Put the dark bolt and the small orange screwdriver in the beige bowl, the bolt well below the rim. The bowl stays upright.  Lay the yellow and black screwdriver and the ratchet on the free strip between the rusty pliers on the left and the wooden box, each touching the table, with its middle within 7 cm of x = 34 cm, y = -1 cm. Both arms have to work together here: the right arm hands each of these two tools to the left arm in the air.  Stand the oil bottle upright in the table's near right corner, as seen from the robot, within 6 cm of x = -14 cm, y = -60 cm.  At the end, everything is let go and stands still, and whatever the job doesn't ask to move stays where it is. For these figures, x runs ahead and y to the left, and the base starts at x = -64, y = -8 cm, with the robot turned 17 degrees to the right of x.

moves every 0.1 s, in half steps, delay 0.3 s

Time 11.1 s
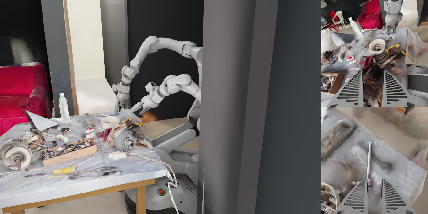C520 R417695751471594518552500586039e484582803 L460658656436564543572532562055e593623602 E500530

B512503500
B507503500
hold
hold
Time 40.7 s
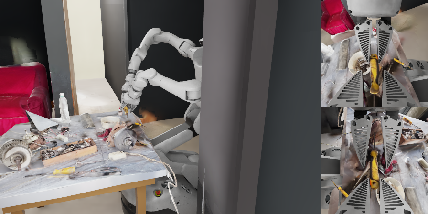C520 R439671703481586453407469481026e489569815 L441669693463576554593531520045e544598603 E500530

L500502500500500500476
L500502500500500500476
L500500500
L498500499
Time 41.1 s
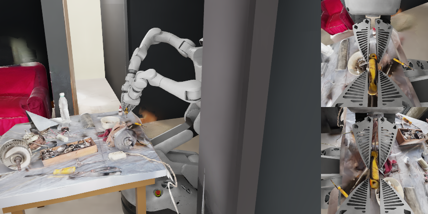C520 R438671703481586453407468480026e489569815 L441670693463576554593531520024e543598603 E500530

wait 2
R503500499500500500527
R503500499500500500527
R501500498500500500524
R496498501
R496498501
R496498501
R496500501
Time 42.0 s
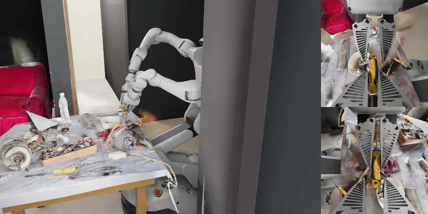C520 R439671703481586453407469480050e489569815 L441670693463576553593531520024e543598603 E500530

R502476505 L504498493
R510452508 L505498485
R509444516498504499500 L510496463
R500448523499508497500 L516496446
R479478506498522495496 L529486421503494499490
R462504481496532492500 L540476408503486499490
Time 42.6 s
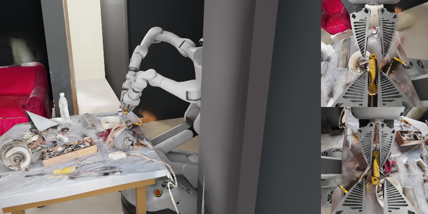C520 R440666704481586453407469481050e490567816 L441669691463576553593531520024e546598602 E500530

R454526474498536493494 L554466402503474497490
R455536472499536491500e458522450 L563458407505464497490
R457536473499536491500e459526448 L564462405506460496490
R460544476499536491500 L564468404506460496490
